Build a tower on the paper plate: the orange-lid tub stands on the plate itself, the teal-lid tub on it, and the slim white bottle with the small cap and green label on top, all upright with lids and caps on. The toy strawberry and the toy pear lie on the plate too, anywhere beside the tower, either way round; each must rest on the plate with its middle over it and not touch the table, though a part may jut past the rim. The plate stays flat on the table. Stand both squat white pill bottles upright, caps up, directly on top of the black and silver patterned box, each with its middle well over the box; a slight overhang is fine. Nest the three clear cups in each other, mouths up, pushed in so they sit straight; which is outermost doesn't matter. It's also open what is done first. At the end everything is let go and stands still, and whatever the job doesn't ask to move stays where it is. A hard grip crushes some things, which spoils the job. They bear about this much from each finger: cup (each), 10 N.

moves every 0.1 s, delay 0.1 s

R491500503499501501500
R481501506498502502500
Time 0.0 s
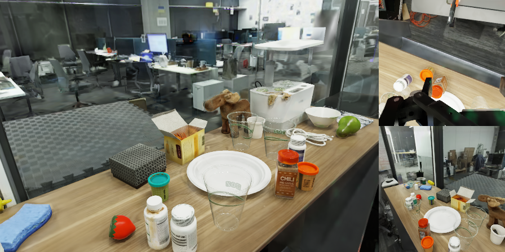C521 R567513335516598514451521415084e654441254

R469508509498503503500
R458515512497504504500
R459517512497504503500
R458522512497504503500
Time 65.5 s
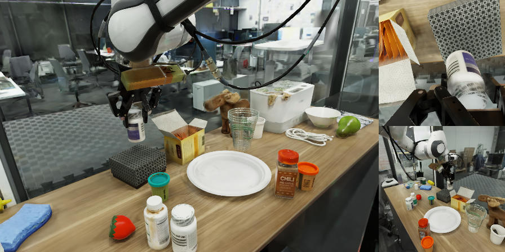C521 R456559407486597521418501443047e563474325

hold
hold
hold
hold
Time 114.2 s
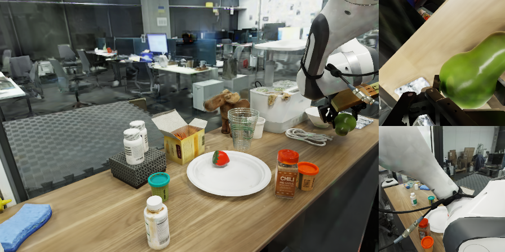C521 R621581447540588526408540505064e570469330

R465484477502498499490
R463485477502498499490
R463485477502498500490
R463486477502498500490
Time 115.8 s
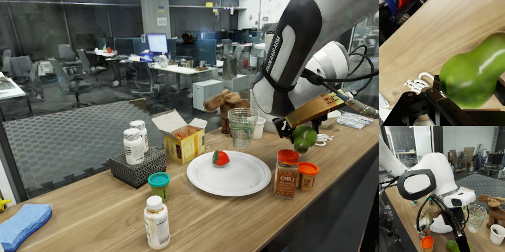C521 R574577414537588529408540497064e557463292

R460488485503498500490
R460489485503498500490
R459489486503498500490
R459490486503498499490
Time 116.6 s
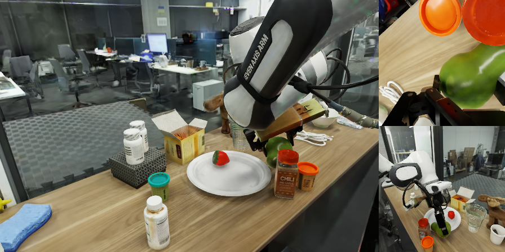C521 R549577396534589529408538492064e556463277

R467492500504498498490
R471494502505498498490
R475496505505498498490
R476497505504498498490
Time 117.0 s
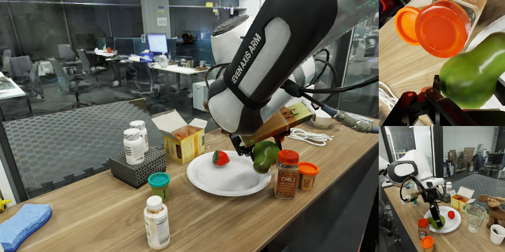C521 R541577391534589530408538490064e556464273

R477497506504499498490
R479497507504499498490
R481497508504498498490
R483497509504498498490
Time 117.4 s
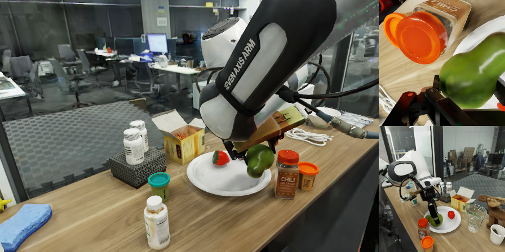C521 R536578388534589531408538489064e556465271

R483497509504498499490
R485496510504499499490
R485497510504499499490
R485499510504498499490
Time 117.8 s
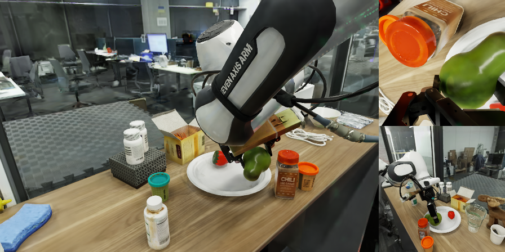C521 R534579387533589531409539488064e556465271

R487498511504499499490
R488497512504499499490
R490496513505499499490
R490495514504499499490
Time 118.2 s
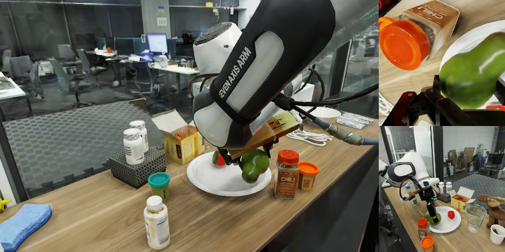C521 R533580386533589531409539487064e555466270

R490495514504499499490
R490495514504499499490
R492496513504500499490
R495497511503500499490
R498499507
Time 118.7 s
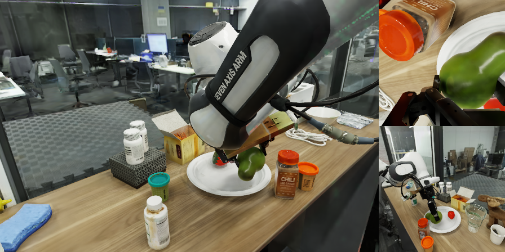C521 R531579389534588534409540488064e555467270

R500500504
hold
hold
R500500498
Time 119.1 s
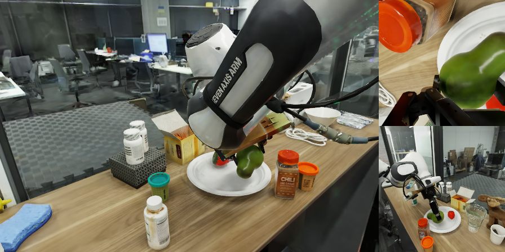C521 R531579390535587535409541488064e554468271

R500500497
R500500498
R500500498
R500500498
R500500498
R500500498
R500500498
R498511500
R496523502
R496526503
R497525505
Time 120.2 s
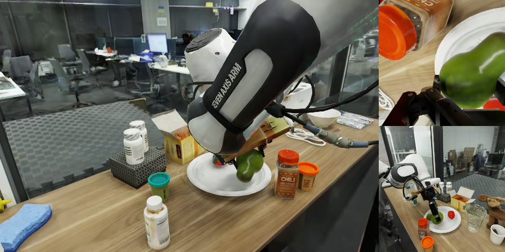C521 R531583389535587534409541487063e553469272

R498518508
R498513508
R498509507502500501517
R498507506502500501517
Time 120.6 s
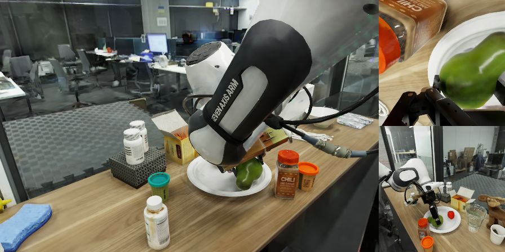C521 R531586389535588534410541487063e552470274

R498505506502500501517
R499504506501500501512
R499504506
R499504506
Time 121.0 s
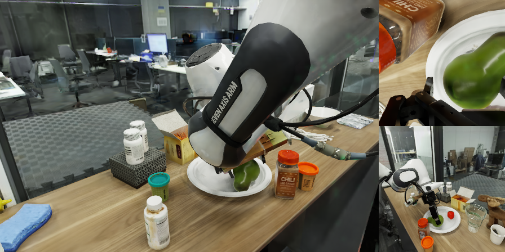C521 R530587390534588534409540488080e552471274

R499503505
R499502503
hold
hold
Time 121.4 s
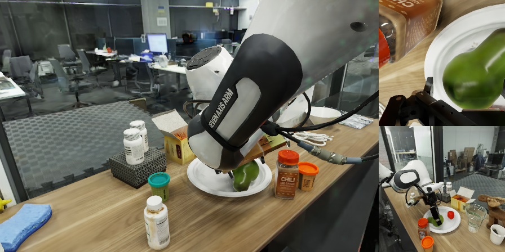C521 R530588391534587535409540488080e551472274

hold
hold
R498493497
R496487494
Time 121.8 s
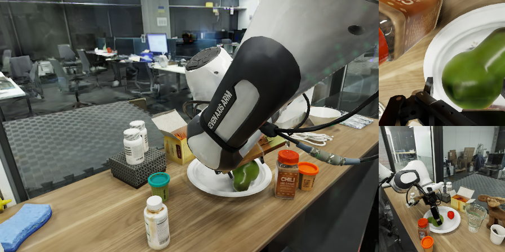C521 R530588391534587535409540488080e551473274

R492476490
R491467485
R494464484497494501500
R498465484494488502500
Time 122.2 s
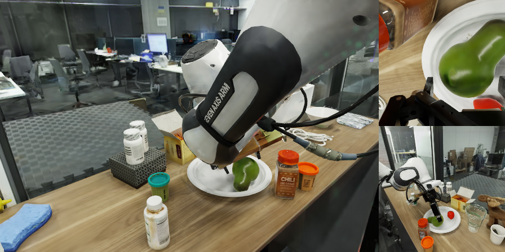C521 R527584391532587537409539487080e552471272

R507462485491482502500
R514458486490479503500
R520453485489478505491
R523451481488477506491
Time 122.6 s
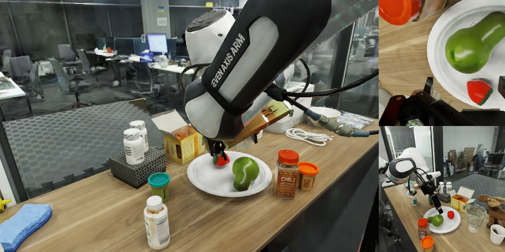C521 R526570392524589539413538467078e560461271

R526453476487476507493
R528457473487475507500
R529471471487479507500
R529484470488482506500
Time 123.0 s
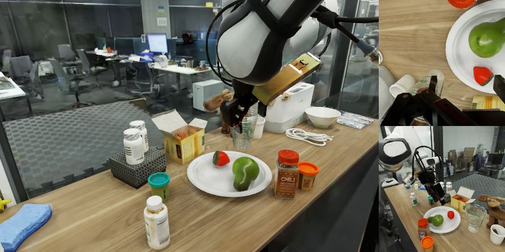C521 R532555392514592538421533449071e572447272

R521499473490488504500
R512507478493492503500
R505510484496495501500
R503508489498497500500
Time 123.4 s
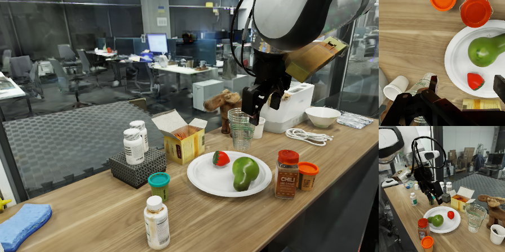C521 R537551387505595531426525437071e586438274

R504506491
R504505493
R503504494
R502503496
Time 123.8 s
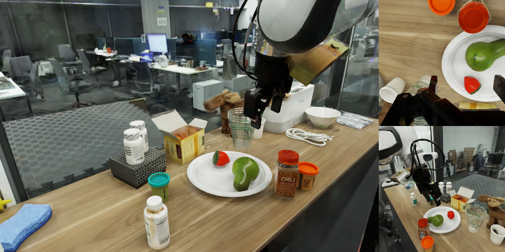C521 R538552385506595531428525436071e587438274

hold
hold
hold
hold
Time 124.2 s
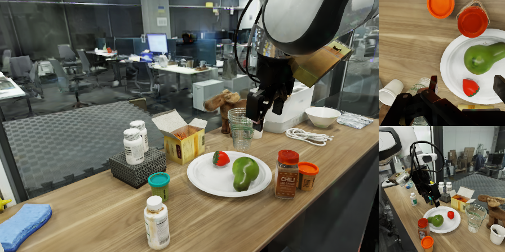C521 R538553385505595530428524435071e589437275

hold
hold
hold
R500499501
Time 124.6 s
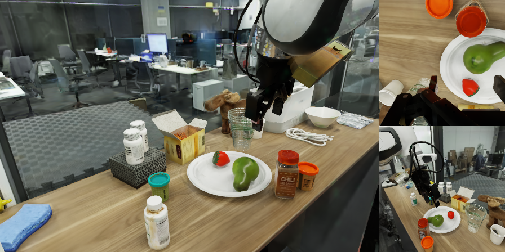C521 R538553384505595530427524436071e589437275

R500499502
R500499502
R510497499498492501500
R520495497496484502500
R533496492494479503500
R540501488492477505500
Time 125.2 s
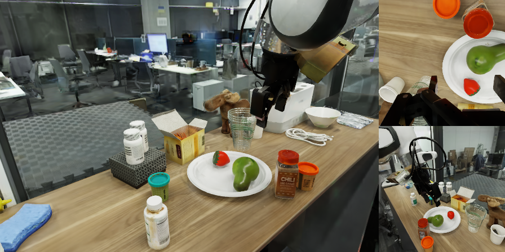C521 R543550385503595530434524429071e593435274

R537506486492479505500
R535515486493480505500
R533521486494480505500
R532524487495481505500
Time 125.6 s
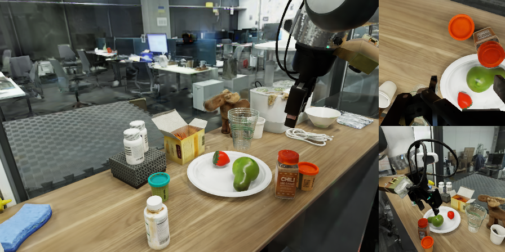C521 R554552382495597522446516417071e601432275

R523519491496486504500
R513521495497485504500
R504522497497484504500
R499523498497484505500
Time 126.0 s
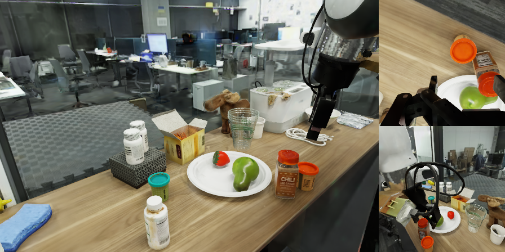C521 R562559379490598516461511409071e606431279

R498520500497486505500
R497517501496486505500
R496514502497486505500
R494511503497487505500
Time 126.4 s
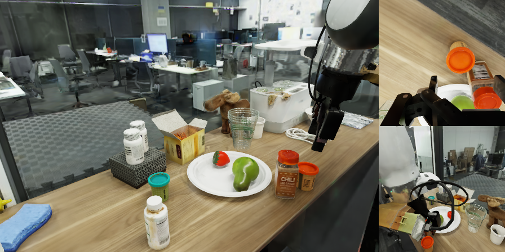C521 R564565378487599510473506404071e608431286

R492508504497487505500
R492505505498489505500
R492505506498489505500
R492505506497488505500
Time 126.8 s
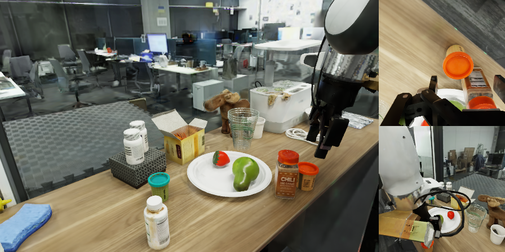C521 R564569378485599506483503401071e610431292

R493503506497490505500
R493501506498493505500
R494498506498496504500
R495496505499497503500
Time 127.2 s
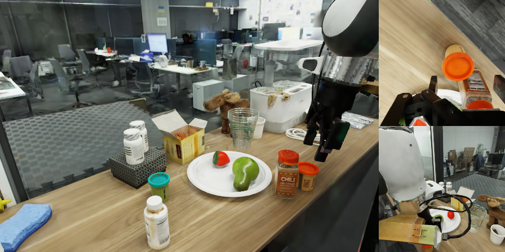C521 R563571378482598503490501401071e611431295

R495495505499498503500
R496495505499498503500
R496496504
R498497503
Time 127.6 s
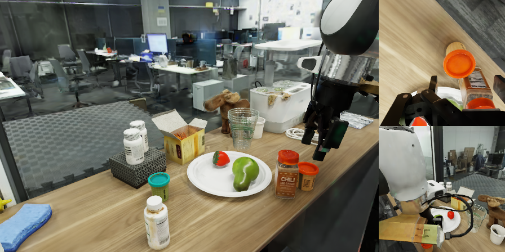C521 R562570379481598502491501400071e611431296

hold
hold
hold
hold
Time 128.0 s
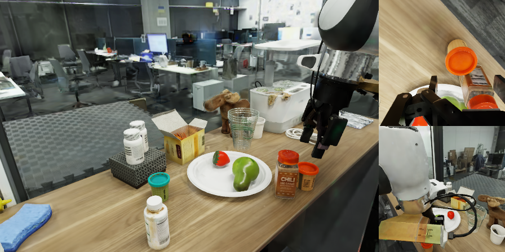C521 R562569379479598502492500400071e611431297

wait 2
R500510500
R499521501
R499520501
R500525502
R499525502
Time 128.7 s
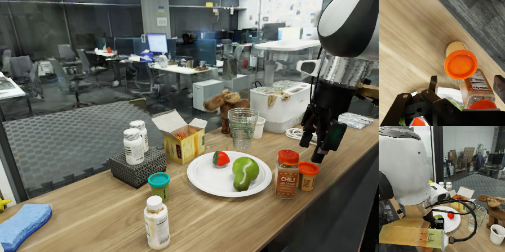C521 R562574379479598500493498400071e613432302

R499524502
R498519501502502499500
R498516501502502499500
R499513501503502499500
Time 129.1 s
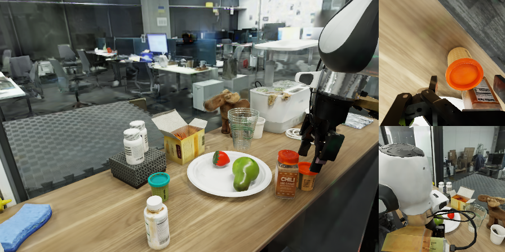C521 R562579379479598499493498400071e615433308

R500512501503501499500
R502512501503501499500
R502511500502502498500
R503511499502502498500
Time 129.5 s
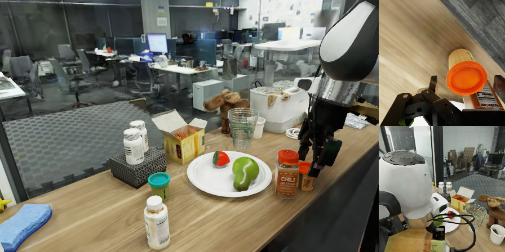C521 R561582379479598499493498400071e616435312

R502510498503502499500
R500508498503501499500
R500505498503501499500
R500503498503501498500
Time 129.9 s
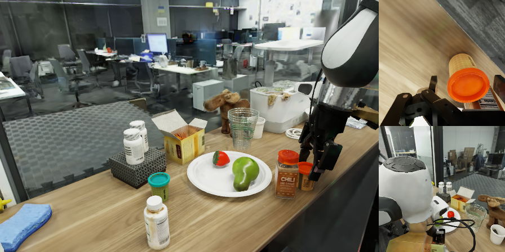C521 R562584379479598499493498400071e617436315

R500502499503501498500
R500502499503501498500
R500501499503501499500
R500501498
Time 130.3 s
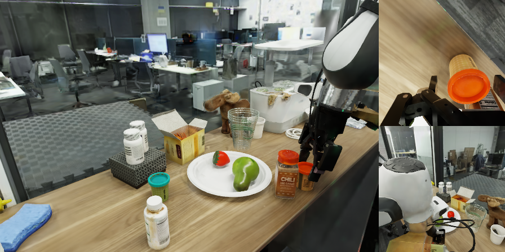C521 R562585379479598500492499400071e617436315

R500501498
hold
hold
hold
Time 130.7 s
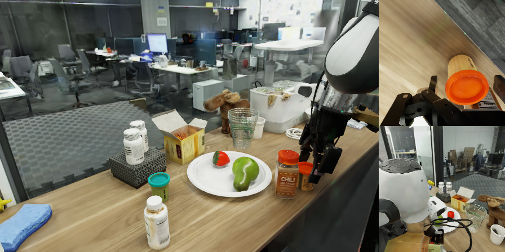C521 R562585379480598502492500400071e616436315

hold
hold
R501499501500500500460
R501499501500500500460
R501499501500500500460
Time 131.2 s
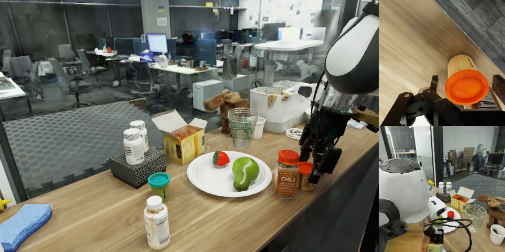C521 R562585379480598502492500400060e616436315

R501499501500500500460
R501499500500500500460
R501499500500500500460
R501499500500500500460
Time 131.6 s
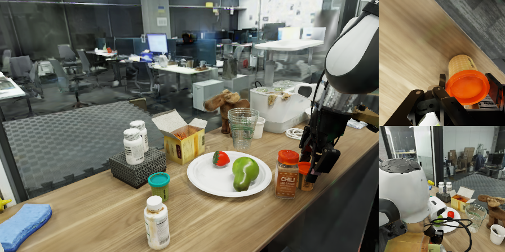C521 R562585379480598502492500400051e616436315

R501499500500500500460
hold
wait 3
R500491498
R501483496
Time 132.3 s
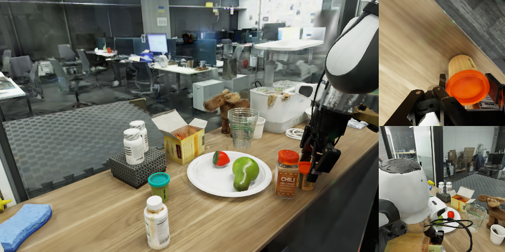C521 R562585379479598502491500400050e616435313

R502470498
R504459501
R504449507
R503442514
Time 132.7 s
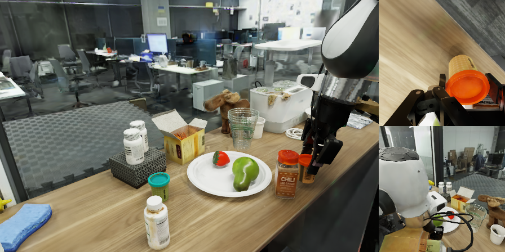C521 R562578379478598502490500400050e614433307

R501453515
R500467513
R499482510
R497490508
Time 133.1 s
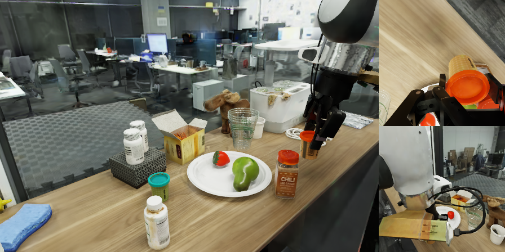C521 R564565383481598504490502400050e610431294

R496493509498499502490
R496494509498499502490
R495495507498498501490
R495496505498498501490
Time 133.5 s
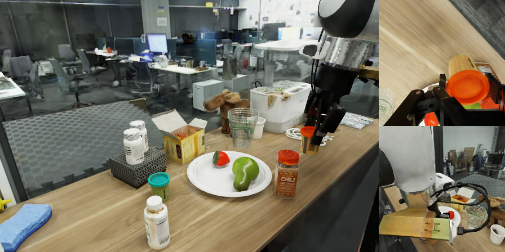C521 R564564385481598504489502401050e610431293

R494497504498498501490
R494498503498498501490
R494498503498498501490
R495498503498498501490
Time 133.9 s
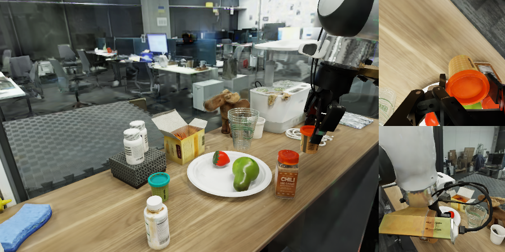C521 R564563385481598504490502401050e610431294

R495499504
R496500503
R497501502
R498502500
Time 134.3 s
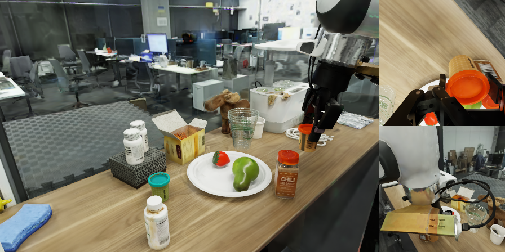C521 R563563386480598502492501400050e610431295

hold
hold
hold
hold
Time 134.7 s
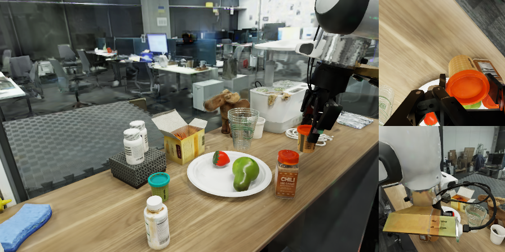C521 R563563386480598502492500400050e611431296

hold
R500498501e499500498
R498497502e498500497
R496494504502499500490e497500497
R493491506503498499490e495500495
R490488509504497499490e493500494
R487486511504496498490e490501493
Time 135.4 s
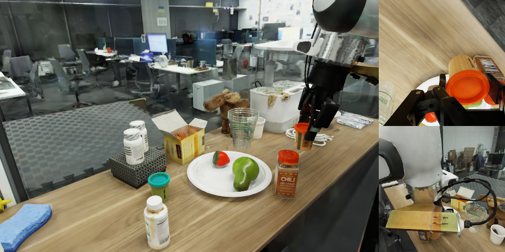C521 R560562387479598503493502400050e610431296

R486484512505496498490e487501492
R485483512505495497490e484501491
R483483511505494496490e482502490
R481484511505493496490e479503490
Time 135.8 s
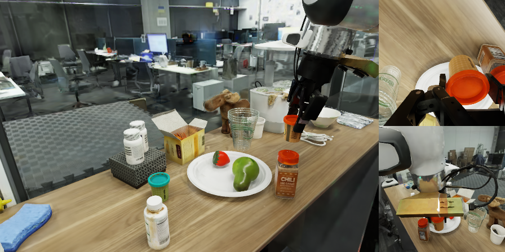C521 R554557391480598507498506400050e607432295

R480486510505493495490e477504492
R479490509504492495490e475505494
R477494508504492494490e474506496
R476498507503492494490e473507499
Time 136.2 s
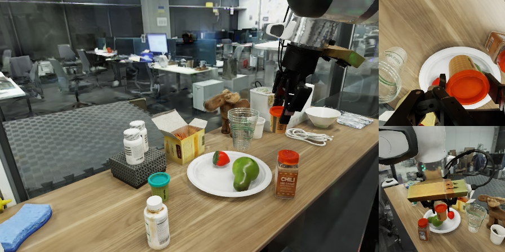C521 R545553394481598510506511401050e603432295

R474503505502492494490e472508502
R473507503501491494490e472510505
R472511501499491494490e473511508
R472515500498491495490e474511511
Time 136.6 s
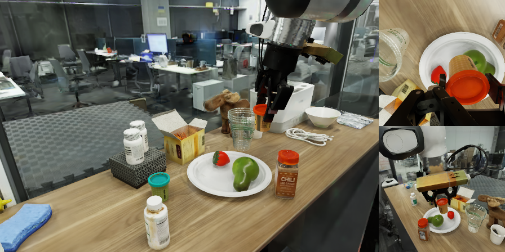C521 R535553394484598510514512402050e597434296

R471518498497492496490e475512514
R471520497497492497490e478512516
R471522495496492497490e480513518
R471522493495492498490e482512519
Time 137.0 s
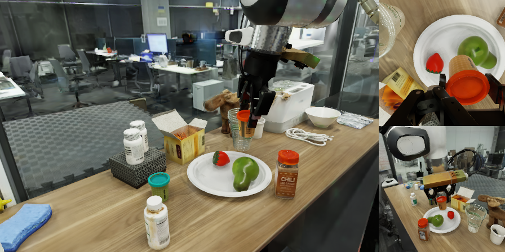C521 R525557393485599506522510403050e592437300

R471521492495493499490e485512520
R472519492494493500490e488512520
R474518492494494501490e490511520
R476516492494494501490e492510519
